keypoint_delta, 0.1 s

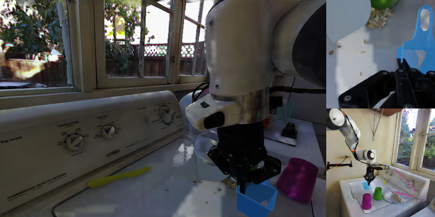R 182 232 279, 27 96 10, 77 -15 -62, 2. Camera 301, 2 26 97, 100 -7 0

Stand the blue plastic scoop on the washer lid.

R492514502511498497504499503
